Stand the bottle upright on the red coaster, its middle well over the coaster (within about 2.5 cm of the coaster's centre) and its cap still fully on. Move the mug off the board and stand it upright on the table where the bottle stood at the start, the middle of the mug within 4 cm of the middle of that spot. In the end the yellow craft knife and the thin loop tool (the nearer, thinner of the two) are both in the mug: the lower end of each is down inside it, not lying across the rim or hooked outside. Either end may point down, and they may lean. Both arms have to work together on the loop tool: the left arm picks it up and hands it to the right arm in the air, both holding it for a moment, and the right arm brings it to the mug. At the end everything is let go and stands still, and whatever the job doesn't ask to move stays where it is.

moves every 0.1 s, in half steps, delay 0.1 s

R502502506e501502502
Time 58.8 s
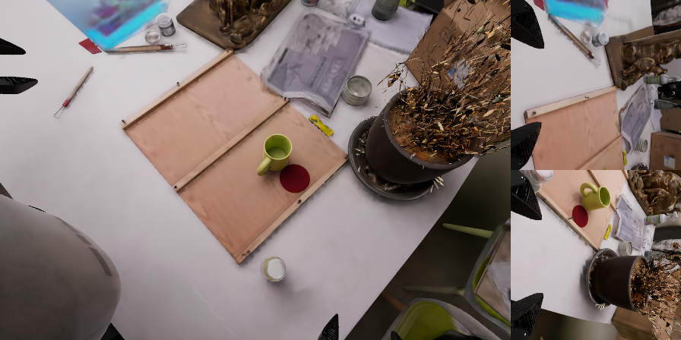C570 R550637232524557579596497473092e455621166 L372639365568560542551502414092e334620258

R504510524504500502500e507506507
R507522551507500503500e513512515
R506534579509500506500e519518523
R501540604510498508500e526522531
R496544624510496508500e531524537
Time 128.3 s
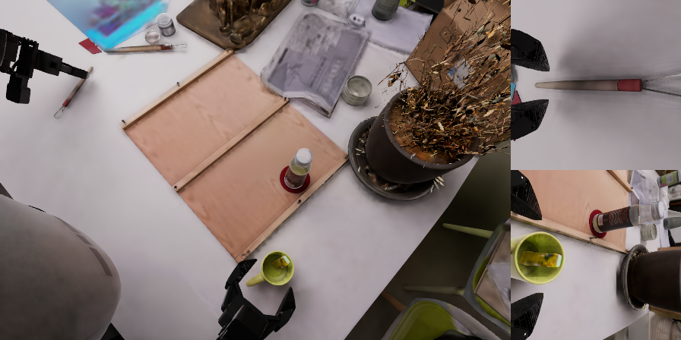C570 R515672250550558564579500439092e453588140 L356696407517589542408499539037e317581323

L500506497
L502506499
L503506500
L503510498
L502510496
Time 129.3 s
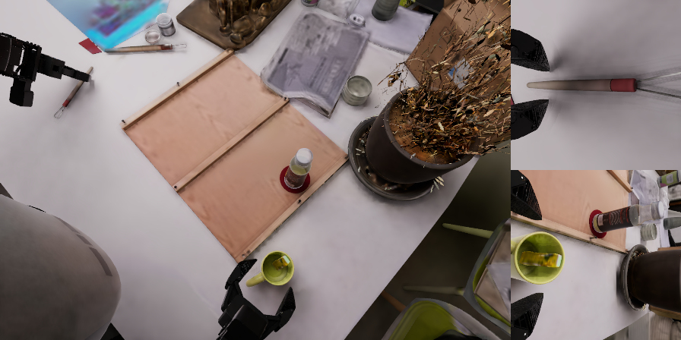C570 R515672250550558564579500439092e453588140 L356699406517589542408499539037e318584322

L502508499
L503508498
L502508499
L500500500
L500500500
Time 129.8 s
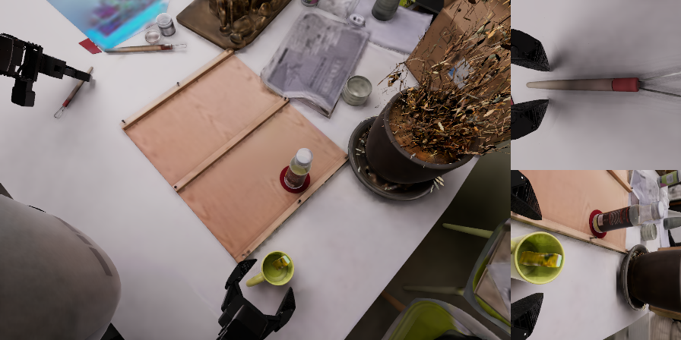C570 R515672250550558564579500439092e453588140 L356700407517589542408499539037e318585322

hold
hold
L502500499502500499475
L502498499502500499475
L500500497500500500469
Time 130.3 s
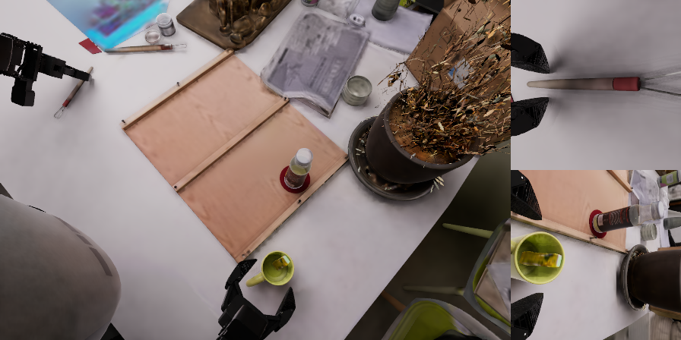C570 R515672250550558564579500439092e453588140 L356699407517589543408499539019e318585322

L500500497500500500481
L502500499500500500490
L502500499500500500490
L502500499500500500490
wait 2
L500492500
L500484500
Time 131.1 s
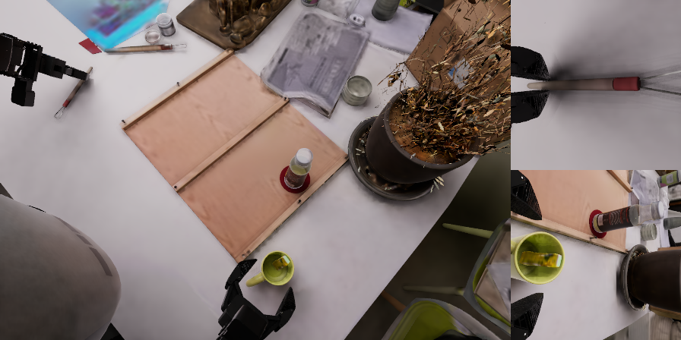C570 R515672250550558564579500439092e453588140 L356699406517589542408500539011e318584323

L498468504
L499458506
L499472506
L498490504
hold
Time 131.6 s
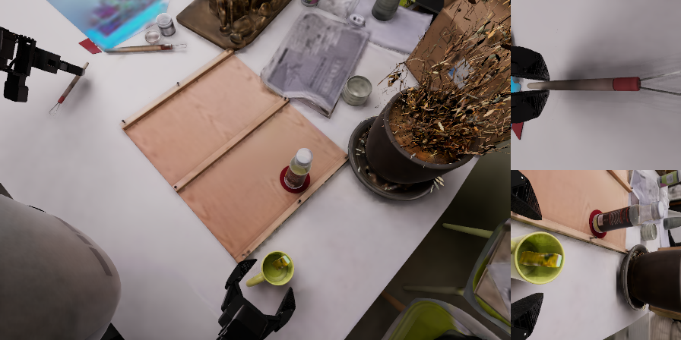C570 R515672250550558564579500439092e453588140 L356694406517589542408499539011e316578324

L501498504
L502496506
L502496506
hold
hold
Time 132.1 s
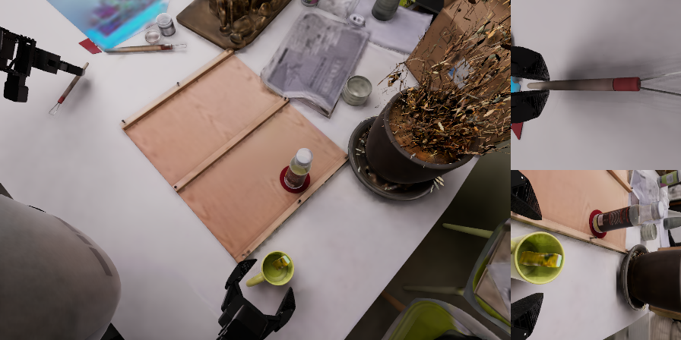C570 R515672250550558564579500439092e453588140 L356694407517589542408499539011e316578324

hold
hold
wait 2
R490488517504496499460 L518486490493494497490
R478474535510492500460 L535470480489488495490
R463456560516488501460 L562444477486484490490
